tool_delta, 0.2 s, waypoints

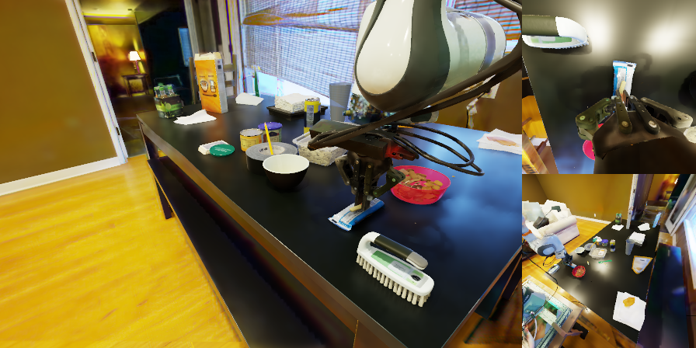R 189 290 433, 0 100 2, -62 -1 79, 11. Camera 322, -3 44 90, 100 6 0

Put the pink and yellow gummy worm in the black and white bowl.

R506513443502501501489
